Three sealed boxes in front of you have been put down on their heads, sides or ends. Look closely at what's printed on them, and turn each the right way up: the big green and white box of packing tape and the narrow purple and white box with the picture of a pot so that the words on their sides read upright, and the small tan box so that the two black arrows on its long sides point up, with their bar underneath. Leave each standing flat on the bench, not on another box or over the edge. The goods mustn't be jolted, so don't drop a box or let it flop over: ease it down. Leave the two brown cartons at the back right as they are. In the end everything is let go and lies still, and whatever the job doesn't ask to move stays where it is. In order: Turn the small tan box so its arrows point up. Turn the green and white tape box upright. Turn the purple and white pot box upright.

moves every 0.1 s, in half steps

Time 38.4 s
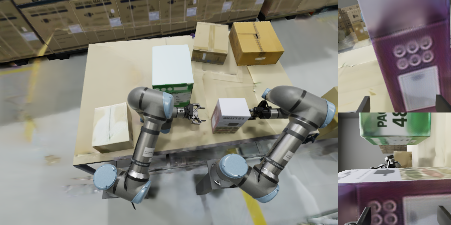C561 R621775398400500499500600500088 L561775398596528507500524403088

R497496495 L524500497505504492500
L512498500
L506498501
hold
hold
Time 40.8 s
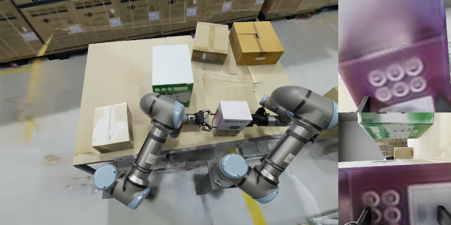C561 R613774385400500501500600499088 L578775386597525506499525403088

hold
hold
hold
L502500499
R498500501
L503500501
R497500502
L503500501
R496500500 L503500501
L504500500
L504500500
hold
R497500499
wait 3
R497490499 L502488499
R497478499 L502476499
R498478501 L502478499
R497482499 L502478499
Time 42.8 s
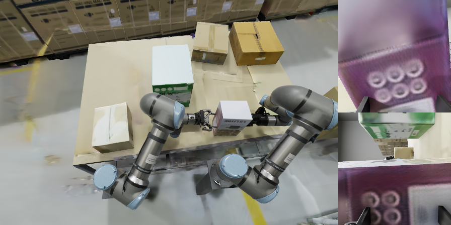C561 R613772385400500502500600500088 L578774386597525506500525403088

R497488499 L501484497
R497494499 L501490497
R497496499 L501492497
L501494497
L502494499
L502496499
L502496499
L502496499
L502496499
L502496499
R498482501484500501500 L502478499485502498500
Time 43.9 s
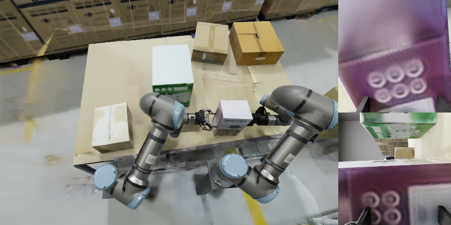C561 R613771385400500501500600500088 L578773386597525506500525403088

R498464504468500501500 L501460502468502494500
R497456507452500502500 L502452503453502492500
R496454509442500501500 L501450506443502491500
R496460509434500501500 L500456507437502490500
R496466509433498502500 L500462507434500489500
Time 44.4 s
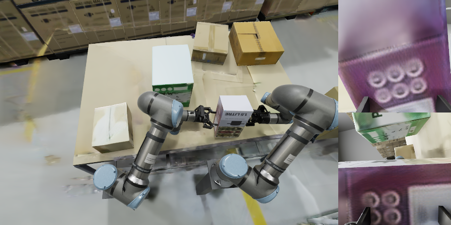C561 R613766386400500502500597477088 L578767386597522500500502400088

R495474510430498501500 L500468507434500489500
R495480510430498501500 L500474507432498488500
R496484509430498501500 L500480507432498488500
R496486509430500501500 L498482508432496488500
R497488511430500501500 L498484508433496490500
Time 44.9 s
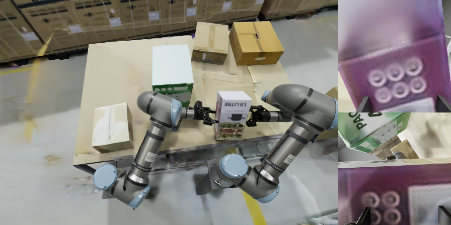C561 R612763387400500501500583444088 L578764387599515495500467406088

R499488510431500503500 L498486508433496490500
R499490510433498502500 L496488509433494490500
R499490510433498502500 L496488509433494490500
R499492510432498500500 L496490509433492490500
R497492511432498500500 L497492511432492493500
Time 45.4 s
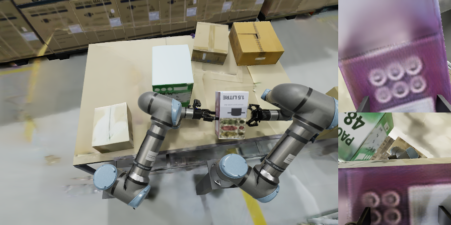C561 R612762389400500500500558419088 L578762389599508494500436423088

R497494511430500501500 L499492510432492493500
R497494511430500501500 L500494512432492493500
R497494511430500501500 L500494512432490493500
R496494509432500500500 L500494512432490493500
R496496509432498500500 L500496512433488494500
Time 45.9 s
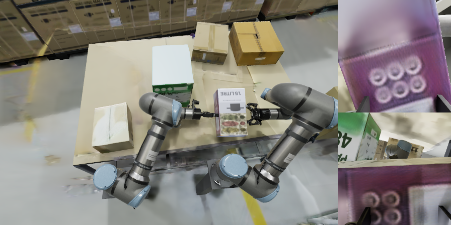C561 R612761390400500500500526403088 L577761390600502497500413450088

R496496509432498500500 L500496512433488494500
R495498510432498500500 L500498512431488495500
R495498510430498501500 L500500512432488497500
R495500510430500501500 L499500510432488497500
R496500509430500501500 L499502510431488498500
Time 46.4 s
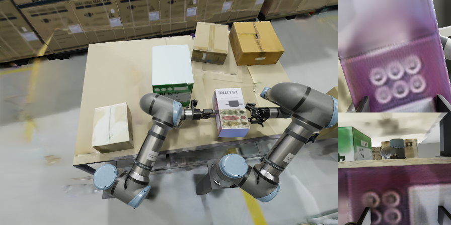C561 R612761392400501500500491400088 L577761392600500503500401483088

R496502509430500501500 L496504509431488498500
R496502509430498501500 L496504509432488500500
R496504509430498501500 L496502509432488500500
R496504509430498501500 L496502509432488500500
R498506508430498501500 L497504511431488503500
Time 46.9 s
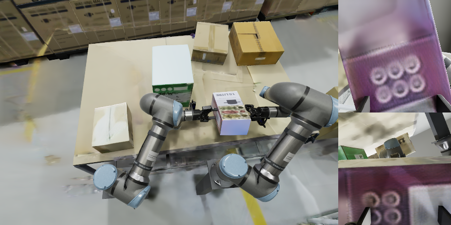C561 R611761394400500499500457410088 L577762393600502509500402519088

R496508509430500501500 L497506511431488503500
R496508509432500500500 L497506511431490503500
R496508509432500500500 L499506510431490503500
R496510509432498500500 L498508508432490504500
R496510509432498500500 L498508508430490505500
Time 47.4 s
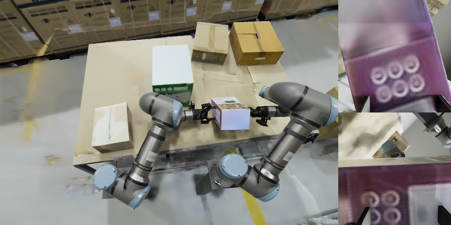C561 R611762395400500499500428431088 L576763395599507513499415552088

R496512509431498498500 L498510508431490507500
R495512510429498499500 L498512508431490507500
R495514510429500499500 L498514508431492507500
R495516510429500499500 L498514508431492507500
R495520510432500500500 L498518508433494509500
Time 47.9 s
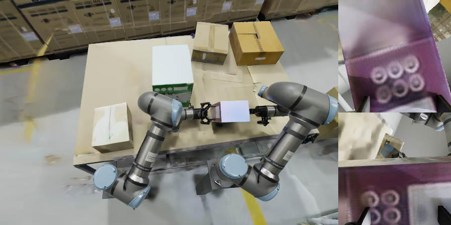C561 R611764396400500499500408461088 L576765396598515514499438579088

R495524510436500500500 L497522507434494508500
R496522509448498499500 L498520504448496507500
R497522507456498501500 L499520503457496506500
R499522506465498500500 L498520501464498506500
R498522504469500500500 L498520501470498505500
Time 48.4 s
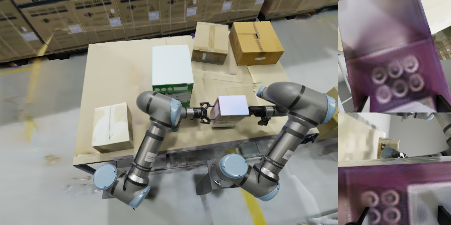C561 R610767398400500498500401486088 L575768397597522511498461592088

R498522504472500501500 L498520501472498503500
R498522504474500500500 L500518500476498503500
R498520504477500500500 L500516500478498502500
R498518504484500501500 L500516500485500502500
R498516501488500500500 L500516500489500502500
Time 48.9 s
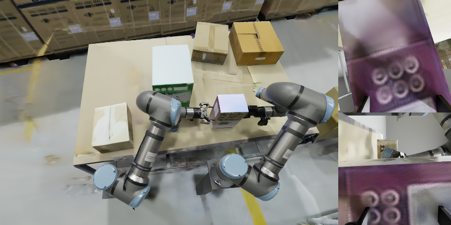C561 R610769398400500498500400498088 L575771398596525510498472596088

R498516501494500501500 L500514500494500501500
R499514498 L500514500
R499514498 L500514500
R499514498 L500514500
R499514498 L500512500
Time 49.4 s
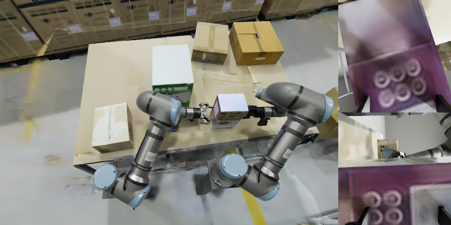C561 R610771399400500499500400500088 L575772398596525509498474596088

R499514498 L499512498
R499514498 L499512498
R501514497 L499512498
R501514497 L499512498
R501514497 L500510500
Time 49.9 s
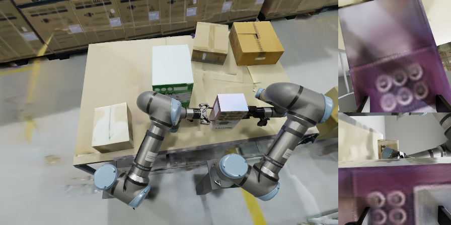C561 R610772399400500498500400500088 L575774398596525509498474597088

R501514497 L500510500
R502514499 L500510500
R502512499 L500510500
R502510499 L500508500
R501508497 L500506500
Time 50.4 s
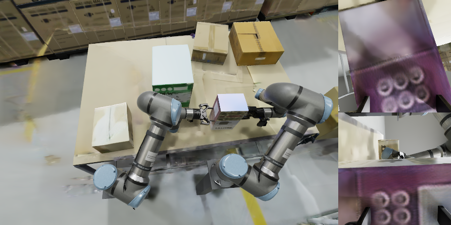C561 R611773398400500498500400500088 L575775398596525509498474597088

R499506498 L500504500
R499506498 L502502499
R499504498
R499504498
R499504498
R499504498
R499504498
R499504498
R499504498
R499504498
R508504497 L493500500
R518504498 L483500499
R537500498 L464496499
R554494500 L445490499
R571482501 L429472499
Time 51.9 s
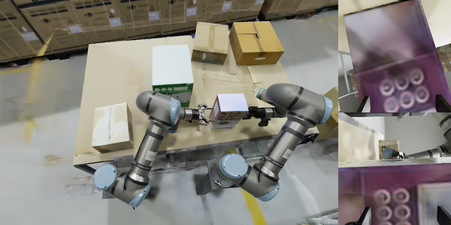C561 R614774398400500498500400500088 L572775397596525509498475597088

R583474501 L417458499
R587462500 L414442497
R589452499 L415430496
R575452500 L427430496
R563454499 L439434496
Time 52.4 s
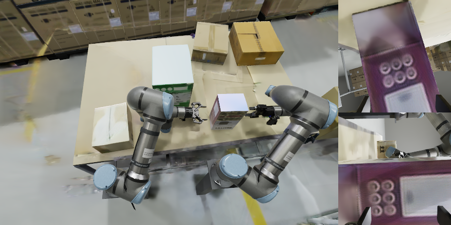C561 R626768399400500498500400500088 L560767397596525509498474597088

R544466499 L458452497
R528478499 L473468498
R516488499 L486482500
R509494499 L491490501
R506498499 L496494500
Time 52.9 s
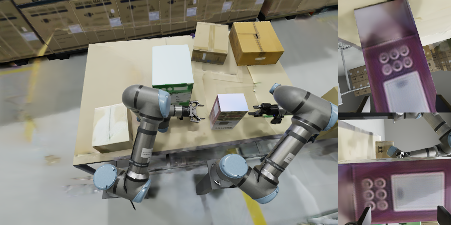C561 R630764399400500498500400500088 L556762396596525509498474597088

L497496502
L498496501
hold
hold
hold
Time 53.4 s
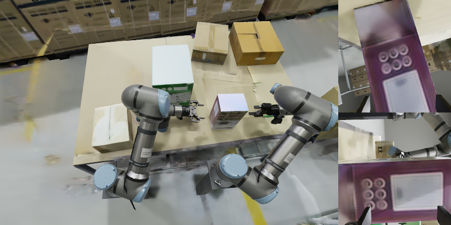C561 R631764399400500498500400500088 L556762396596525509498474597088

hold
hold
hold
hold
hold
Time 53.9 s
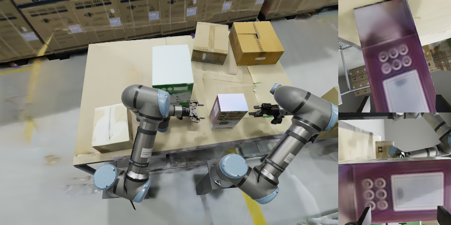C561 R631764399400500498500400500088 L556762396596525509498474597088

hold
hold
hold
hold
hold
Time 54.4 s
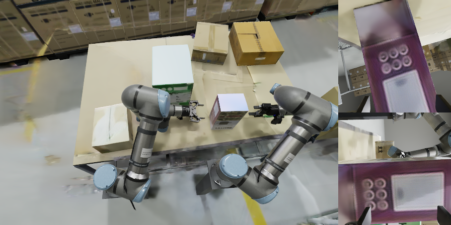C561 R631764399400499498501400500088 L556762396596525509498474597088

done
